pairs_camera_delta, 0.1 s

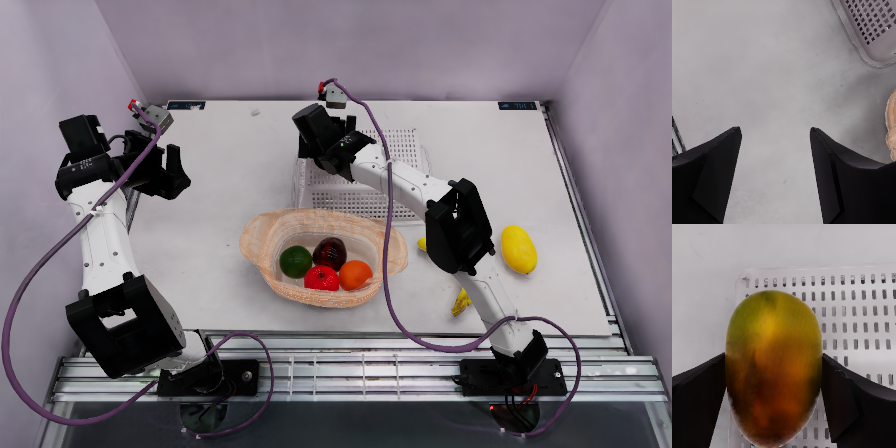R -24 -187 1038, -3 -46 89, 100 5 6, 70. L -324 -98 882, 35 -32 88, 91 35 -24, 59. Camera 933, -2 -52 -85

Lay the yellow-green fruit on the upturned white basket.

R: position x=+1 y=-2 z=-3 rotation rx=+0.2 ry=-0.2 rz=+0.2 grip=-27 | L: position x=+0 y=+0 z=+0 rotation rx=-0.1 ry=-0.1 rz=+0.0 grip=+1
